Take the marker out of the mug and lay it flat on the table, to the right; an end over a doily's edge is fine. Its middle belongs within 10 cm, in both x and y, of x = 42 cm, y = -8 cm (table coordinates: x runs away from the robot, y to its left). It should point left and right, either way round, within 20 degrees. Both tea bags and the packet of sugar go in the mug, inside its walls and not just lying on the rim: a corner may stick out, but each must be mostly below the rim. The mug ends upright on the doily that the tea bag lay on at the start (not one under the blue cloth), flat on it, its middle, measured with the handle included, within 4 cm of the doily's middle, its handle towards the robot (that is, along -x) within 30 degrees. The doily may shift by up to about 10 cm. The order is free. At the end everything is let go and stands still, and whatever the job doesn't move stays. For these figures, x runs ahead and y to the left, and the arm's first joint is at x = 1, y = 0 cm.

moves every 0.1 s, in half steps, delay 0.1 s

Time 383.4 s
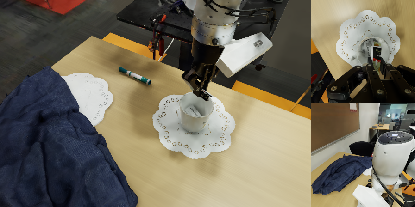C550 R532620361500600500423500436019e530477448

hold
R499502496
R499502496
R499500496
R499500496
hold
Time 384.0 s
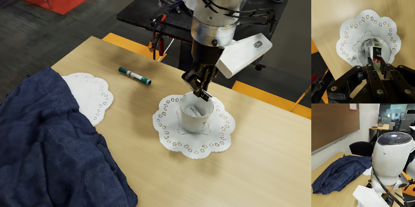C550 R532621361500600501423501436019e529477448

hold
hold
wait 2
R498524498
R497546496
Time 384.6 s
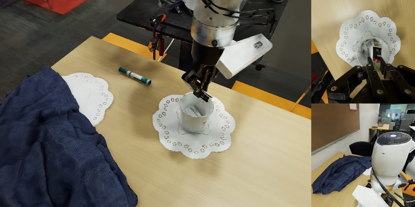C550 R532621361501600501423501436019e529477447

R495546495
R494554491
R495552487
R497550486494498503500
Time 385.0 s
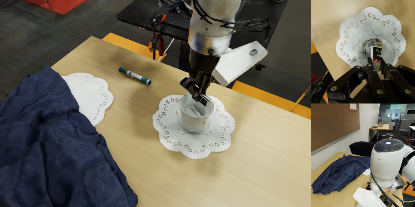C550 R532627362502600503424504435019e527480445

R499536486494500503500
R499532486495502505500e515514475
R497526486493502505500e520512476
R500524488493502505500
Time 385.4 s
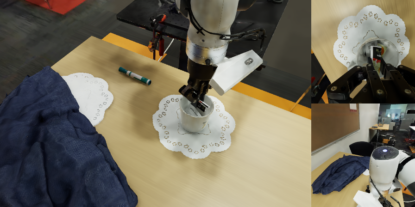C550 R531632362503600503424504435019e525483441

R502522489494502503500
R500522490494502503500
R500522490494504503500
R500520490494504503500
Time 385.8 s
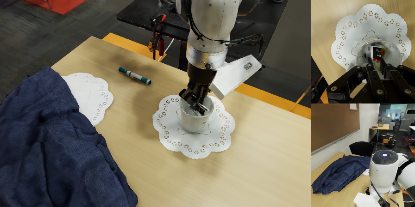C550 R531635362502600503425504434019e526485439

R500514490494502503500
R500510488494502503500e520502488
R500506488494502503534e520500490
R500502490494502503534
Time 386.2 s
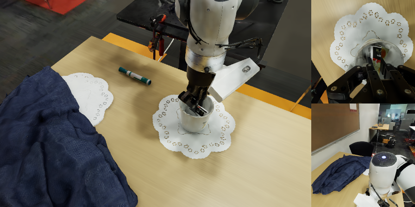C550 R531637362502600503424504435021e526486438

R502500489494500503531
R500500492494500503522
R499500494496502503512
hold
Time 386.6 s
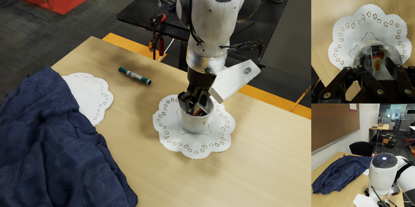C550 R531638360501600502424502435052e528486437

hold
hold
R501498504
R501498504
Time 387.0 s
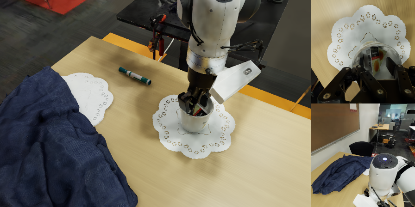C550 R531638360501600501424501435053e529486436

R503498504
R503498504
R501498504
R501498504
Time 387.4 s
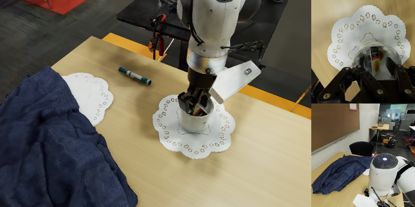C550 R531638360501600501424501435053e529486436

R501496504
R500496502
R500496502
hold
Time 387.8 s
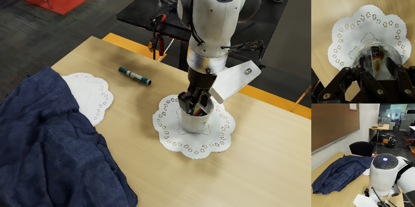C550 R531638360501600501423501436053e529486436

hold
hold
hold
hold
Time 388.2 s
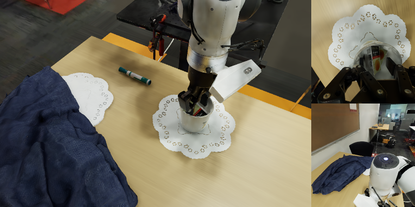C550 R531637361500600501424501436053e529486437

hold
hold
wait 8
R500470502
R501440506
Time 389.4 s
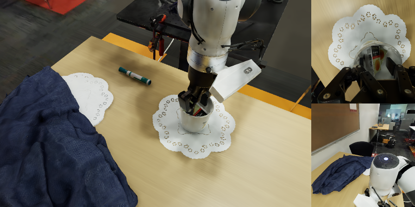C550 R531637360500600501424501436053e529485437

R499408506
R491388508
R484372501
R478364494
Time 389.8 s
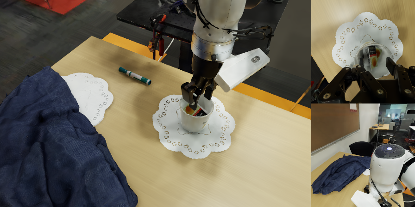C550 R532626358500600499422500437053e531480443

R481402498504494499500
R486442503504494497500
R491478508504494497535
R494500509505494495535
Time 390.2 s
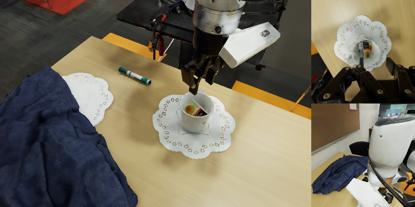C550 R530611356499600498422498437055e535474451

R496506509505496495531
R496504509505496495522
R497504505503496495513
hold
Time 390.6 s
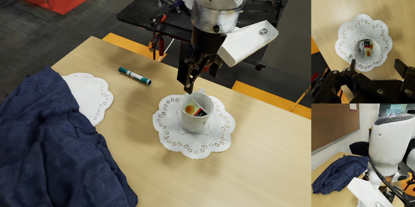C550 R530611358500600500423500436086e535473451

hold
R501502496
R501502496
R499500494
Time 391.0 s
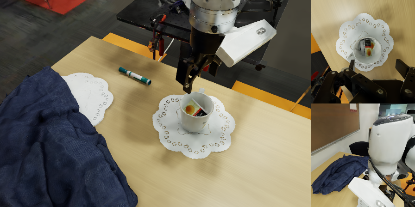C550 R530611358501600500424501435088e534474451

R499500494
R499498494
hold
hold
hold
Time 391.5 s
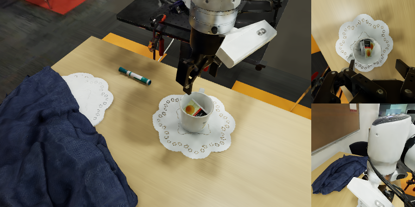C550 R530611358501600500424501435088e534474451

hold
hold
hold
hold
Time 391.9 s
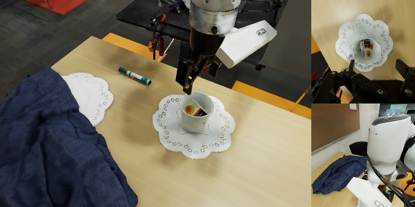C550 R530611357501600500424501435088e534474451

hold
hold
hold
hold
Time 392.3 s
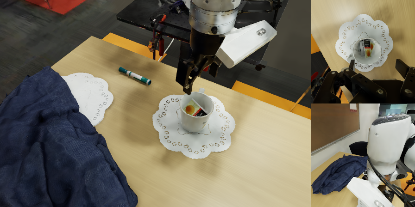C550 R530611357501600500424501435088e534474451

hold
hold
hold
hold
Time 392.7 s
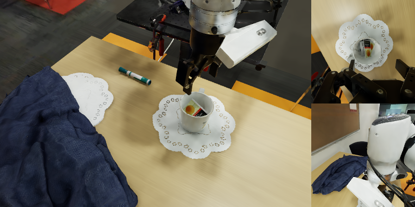C550 R530611357501600500424501435088e534474451

done
